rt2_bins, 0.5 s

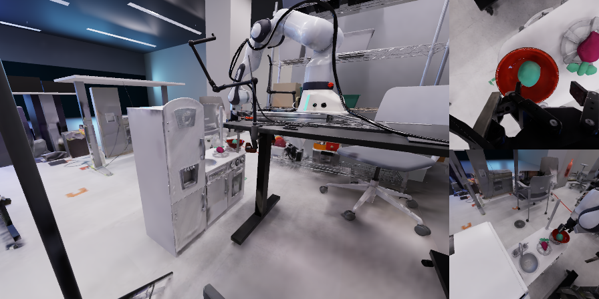R 588 -130 166, 5 -1 -100, 43 90 2, 80. Camera -240 977 434, 62 -73 -29, -77 -64 0

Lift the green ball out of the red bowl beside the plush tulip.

0 129 113 116 128 127 117 35
